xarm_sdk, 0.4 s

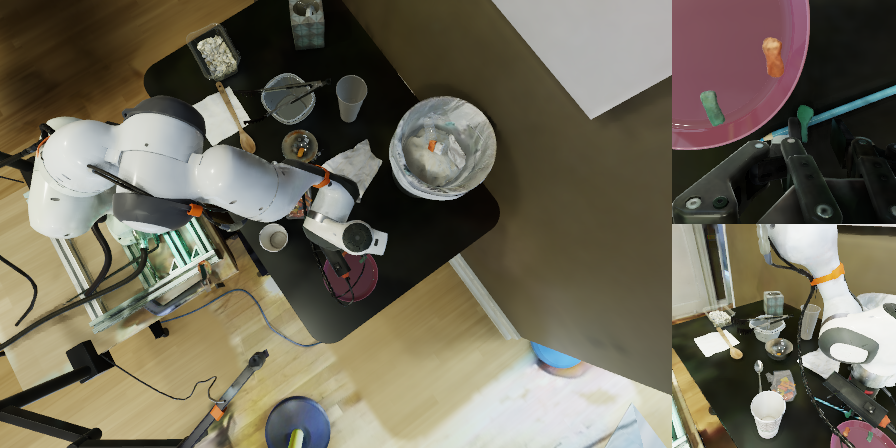R 493 -404 39, 8 5 -100, 1 100 5, 29. Camera 383 -440 1104, 8 10 -99, 86 -52 2
arm.set_servo_cartesian([493.1, -403.8, 39.3, 177.1, 4.7, 179.5])
arm.set_gripper_position(281)

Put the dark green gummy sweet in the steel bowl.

arm.set_servo_cartesian([498.0, -406.9, 34.9, 177.6, 5.3, 179.9])
arm.set_gripper_position(276)
